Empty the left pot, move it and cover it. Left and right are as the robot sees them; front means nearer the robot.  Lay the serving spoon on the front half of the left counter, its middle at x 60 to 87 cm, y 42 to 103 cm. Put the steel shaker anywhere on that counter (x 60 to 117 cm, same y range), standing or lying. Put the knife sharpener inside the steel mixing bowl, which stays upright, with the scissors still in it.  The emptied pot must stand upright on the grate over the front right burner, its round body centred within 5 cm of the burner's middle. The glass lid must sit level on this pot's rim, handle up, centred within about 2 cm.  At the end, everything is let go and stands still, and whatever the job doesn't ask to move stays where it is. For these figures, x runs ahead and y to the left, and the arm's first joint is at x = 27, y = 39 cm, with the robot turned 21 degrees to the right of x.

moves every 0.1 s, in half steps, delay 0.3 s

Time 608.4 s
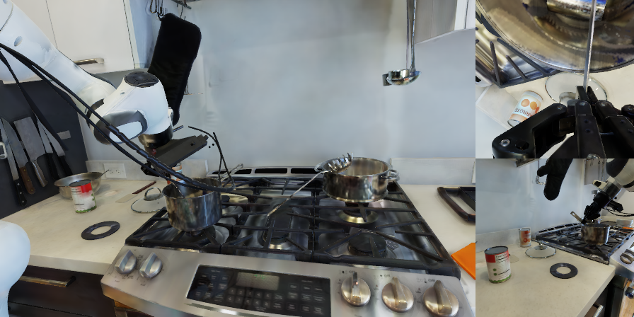C515 R439567459491582557423531444003e394471328

R496500498
hold
hold
hold
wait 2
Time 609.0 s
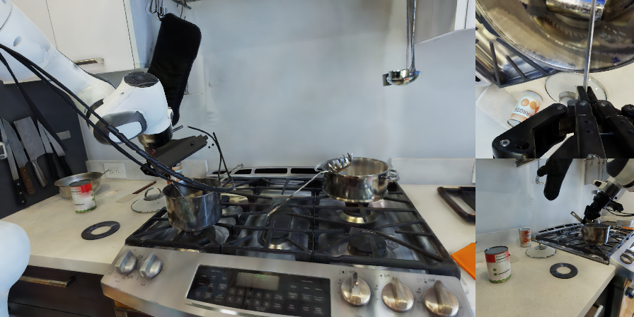C515 R439567459491581557423531444003e393471327

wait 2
R485462499491492496497
R470422498482484491497
R462402492472476484497
R467392486467472481497
R473408478464472478497
R478426473461472474497
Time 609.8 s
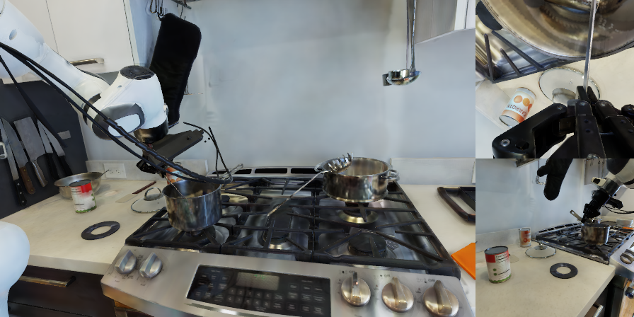C515 R435563459490584553428530438003e392471326

R464452478463476475497
R450468484465480476497
R437488496472490479497
R432502502479496485497
